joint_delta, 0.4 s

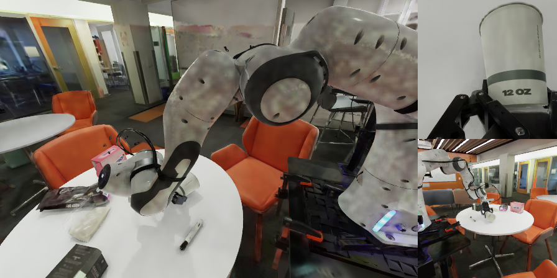R joints 20 69 -9 -72 -26 113 -37, 617 21 35, -22 -62 -75, -93 36 -2, 67. Camera 294 451 587, 33 -81 -48, -93 -36 -4

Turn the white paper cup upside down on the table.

R499457500437495518500501
